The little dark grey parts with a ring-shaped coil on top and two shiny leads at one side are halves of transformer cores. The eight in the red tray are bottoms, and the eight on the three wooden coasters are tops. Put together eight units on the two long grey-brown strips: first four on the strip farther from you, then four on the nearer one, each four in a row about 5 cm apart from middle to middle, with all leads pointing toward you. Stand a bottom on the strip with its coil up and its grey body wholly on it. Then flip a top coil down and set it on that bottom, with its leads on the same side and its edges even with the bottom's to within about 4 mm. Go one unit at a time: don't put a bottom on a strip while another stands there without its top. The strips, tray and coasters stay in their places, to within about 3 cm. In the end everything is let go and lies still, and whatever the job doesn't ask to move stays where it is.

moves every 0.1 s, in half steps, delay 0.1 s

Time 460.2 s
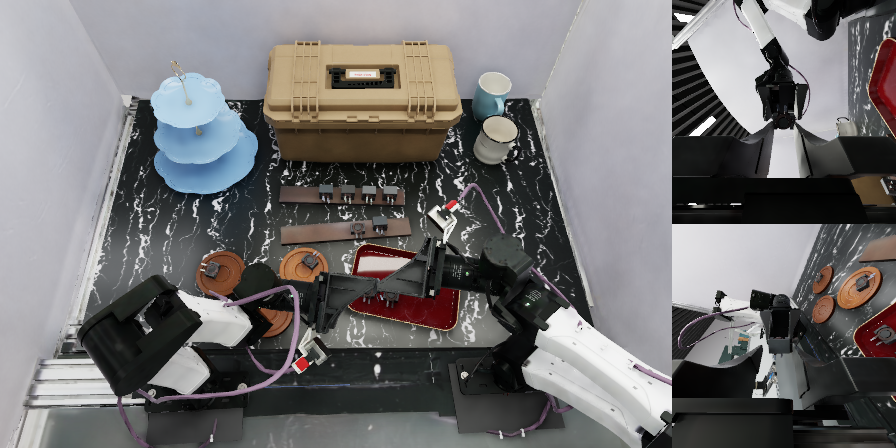C561 R518680322403509524517592535031 L516684321597490478518591537031

R500500500500500500490
R500500500500500500490
R500500500500500500490
L500500500500500500519
L500500500500500500519
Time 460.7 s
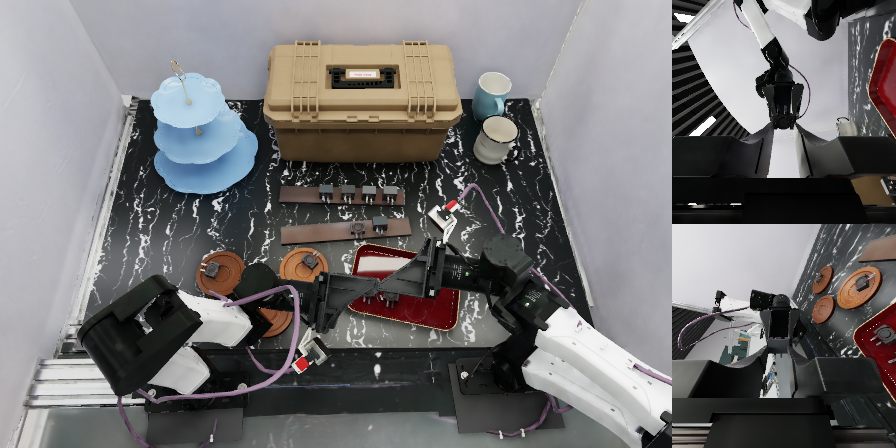C561 R518680322403509524517592535031 L516684321597490478518591537032

L500500500500500500516
hold
hold
hold
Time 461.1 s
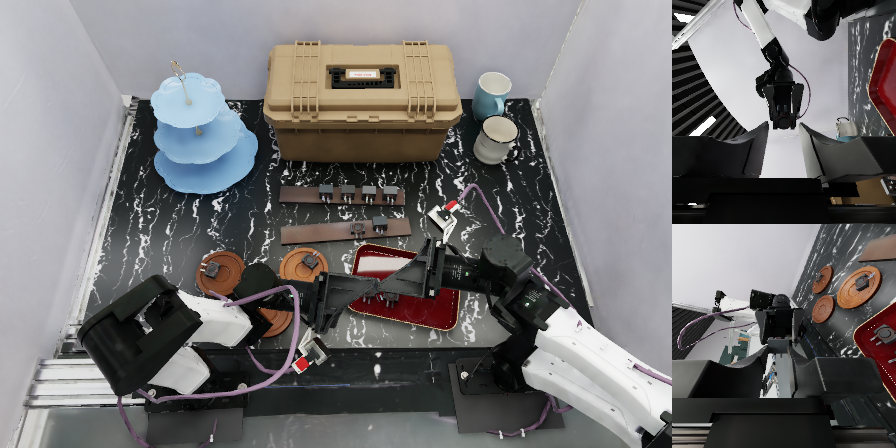C561 R518680322403509524517592535031 L516684321597490478518591537048

hold
R508498499 L496502500
R514496498 L489502500
R523496499 L480504499
R530500499 L476506499
R527506504498500490490 L468512496493496505500
R520516507497500482490 L463518493489492509500
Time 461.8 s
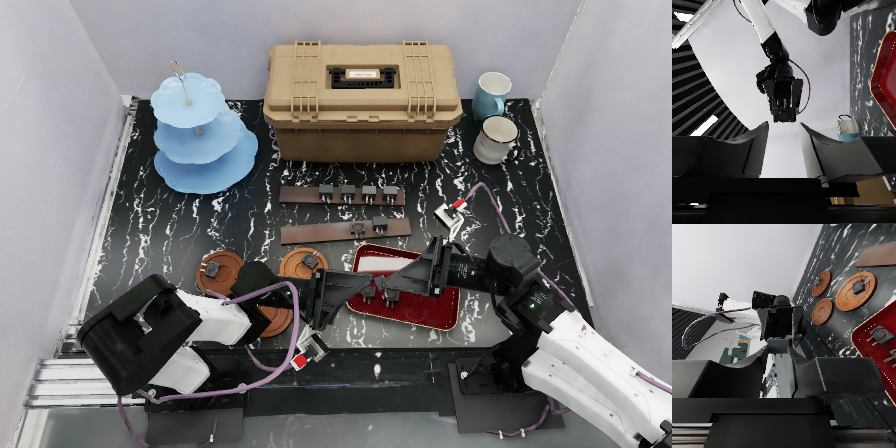C561 R521679323404508527517592536031 L514684323597490480518591538048

R508528520498504468490 L452524500480482515500
R502528536503508458490 L447534508470474523500
R494536554504512451490 L439556520461466531506
R490548566507516448490 L437574532452460536506
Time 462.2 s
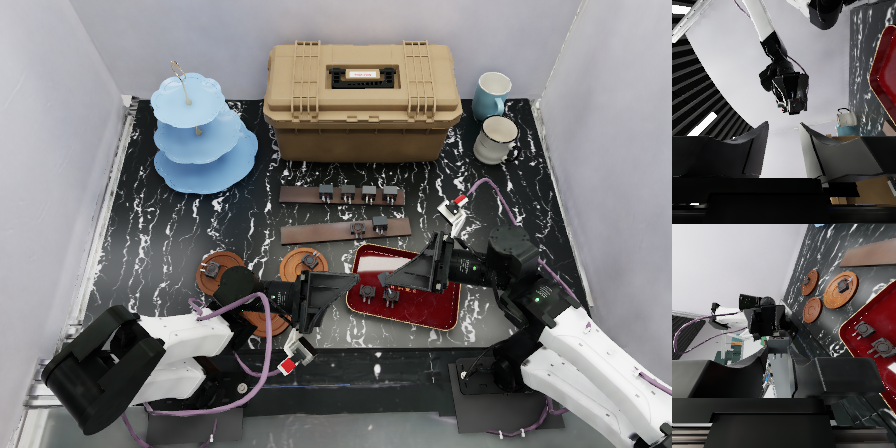C561 R521682327407522530531589534031 L506680321599490487514591538049

R490558571508518445490 L434594539445456539505
R491558575510518444490 L435612543438456544500
R492550577513520445490 L434620544436456545500
R493542578513520447490 L432620540435456543500
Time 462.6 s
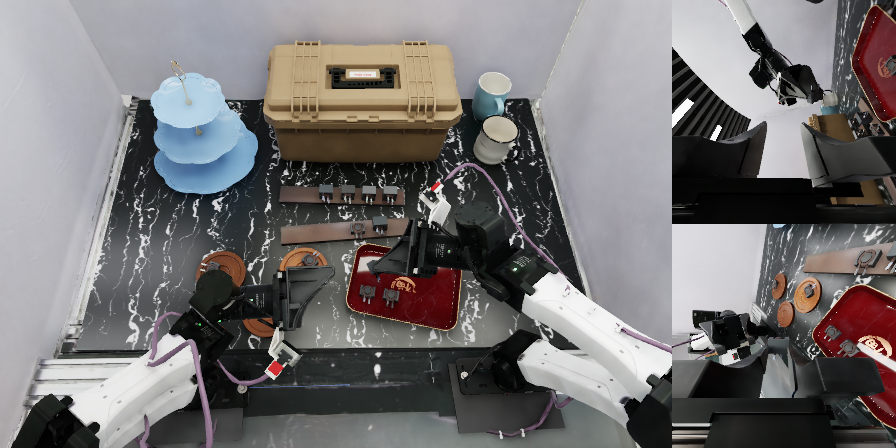C561 R516693338419546536557577529031 L496683327600500508497597526054

R493540580513520447490 L431606537439458542500
R494542582513520445490 L429592533445458539500
R496544581512520444490 L428582529446460537500
R498542581512520444490 L425578524450462537500
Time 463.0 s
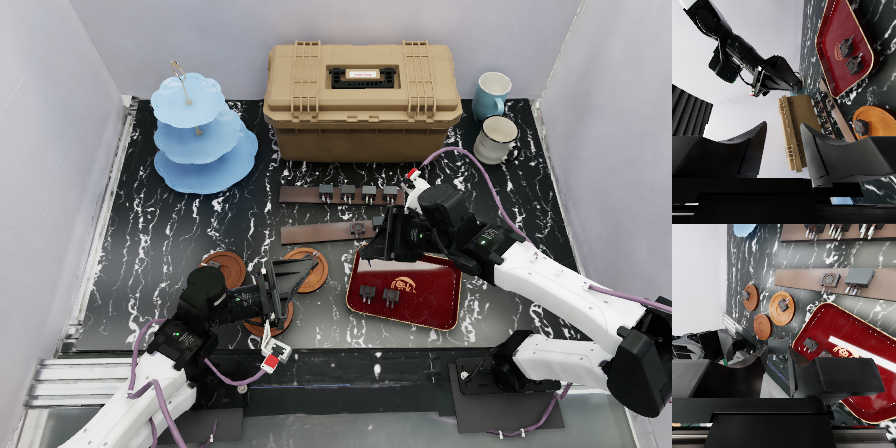C561 R512700349436563544576560526031 L486692334594519528480598501054

R500540580510520444490 L424576520452462536500
R502540581510520444490 L425572517454464536500
R503542578510520444490 L426570515454466536500
R505542578510520444490 L425570513453466534500
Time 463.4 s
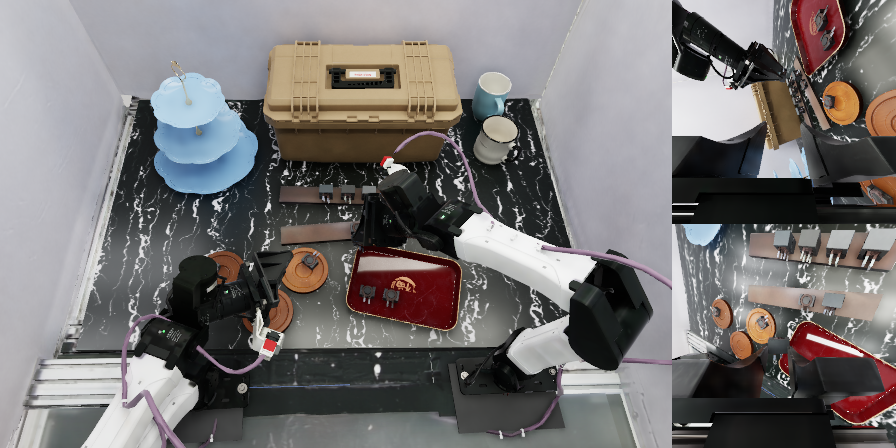C561 R508708361457574551590539520031 L475699339583538540469592478054

R507538571509520442490 L425568513453466534500
R511532565509520442490 L424564509455468533500
R516526550507518448490 L424558509456470535500
R522524534506514455490 L424556509456470535500
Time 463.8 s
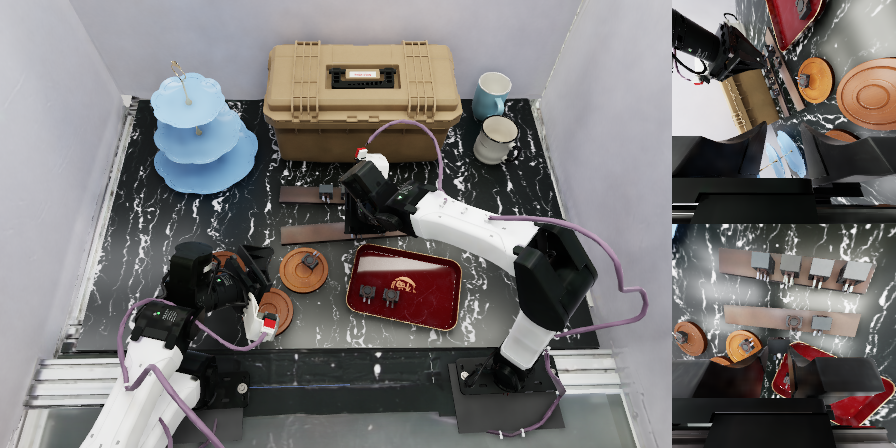C561 R504716371479580557598516513031 L464706343569558544463580453054

R529522519502510467490 L429552505459474532500
R529518508502508478490 L436546502462478528500
R525512503500506485490 L445540498468482523500
R520504503502504488490 L463528493477488518500
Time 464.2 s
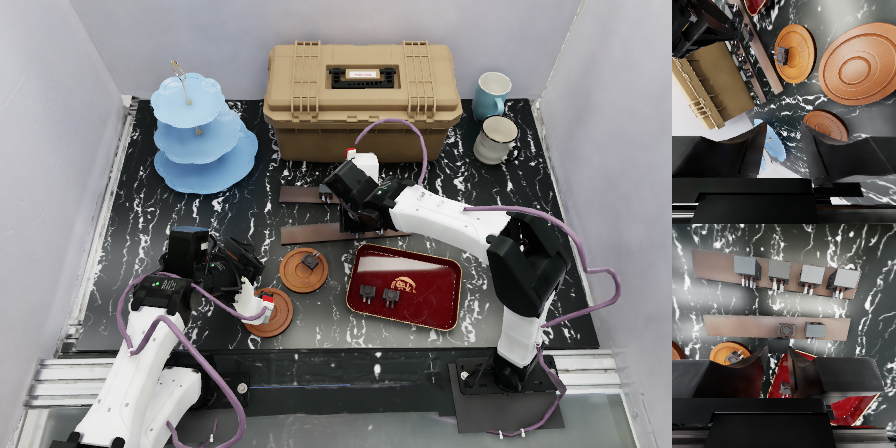C561 R505720374489581558599506510031 L454712347554573541461565434054

R518508501500502489490 L470522490480492515500
R517510500501502491490 L474518489484494513500
R515512500499502492490 L474516493484494513500
R517512500499502492490 L475518493483494511500
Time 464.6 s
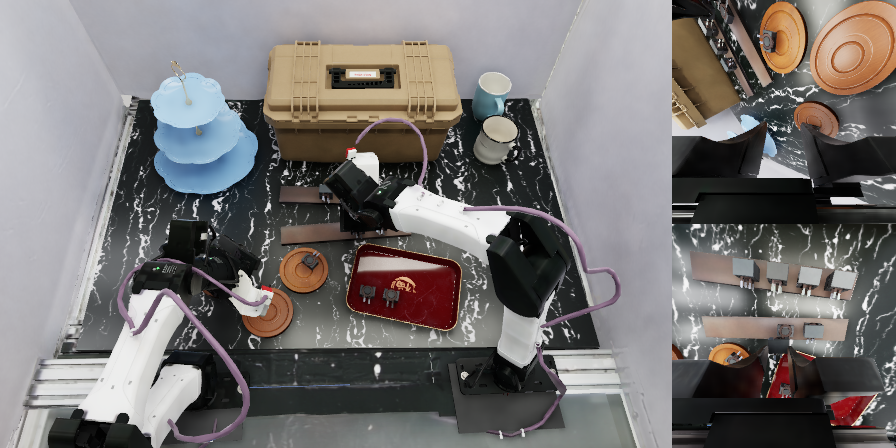C561 R505720374489581558599506510031 L450715348548579538461558428054

R515512500499502492490 L477518490483494511500
R515512500499502492490 L479514491485494510500
R515514500499502492490 L479514491485494510500
R515514500499502492490 L483514490488496507500
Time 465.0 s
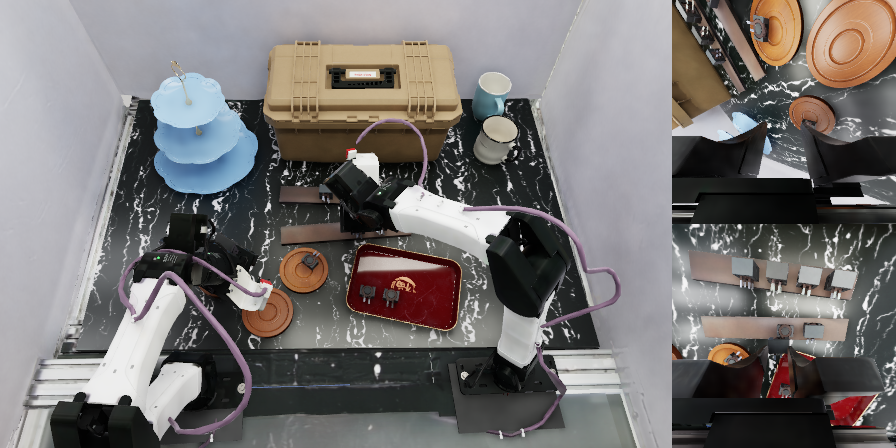C561 R505720374489581558599506510031 L447716349543583535461552424054

R515514500499502492490 L488512487489498504500
R515512500499502492490 L491510484491500504500
R515510500499502492490 L496508484493502503500
R514510498499502492490 L498506486493502503500
